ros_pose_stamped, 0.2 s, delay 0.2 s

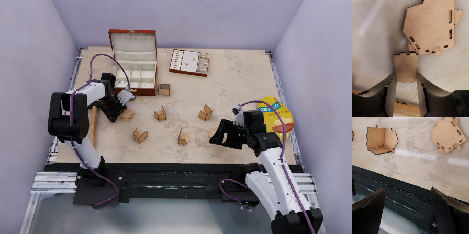R 144 -188 118, 41 51 -76, 6 -84 -53, 69. L 292 299 14, 9 -10 -99, -75 -66 0, 30. Camera -193 -7 960, 47 0 -88, 3 -100 2
right_pose: {position: {x: 0.1444, y: -0.1885, z: 0.1177}, orientation: {x: -0.937, y: 0.032, z: -0.209, w: 0.277}}
right_gripper: {position: 0.0690}
left_pose: {position: {x: 0.2916, y: 0.2986, z: 0.0143}, orientation: {x: 0.908, y: -0.414, z: 0.061, w: 0.029}}
left_gripper: {position: 0.0299}

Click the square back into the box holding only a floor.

right_pose: {position: {x: 0.1827, y: -0.1352, z: 0.1558}, orientation: {x: -0.933, y: 0.036, z: -0.224, w: 0.280}}
right_gripper: {position: 0.0331}
left_pose: {position: {x: 0.2848, y: 0.2835, z: 0.0634}, orientation: {x: 0.896, y: -0.434, z: 0.068, w: 0.061}}
left_gripper: {position: 0.0000}
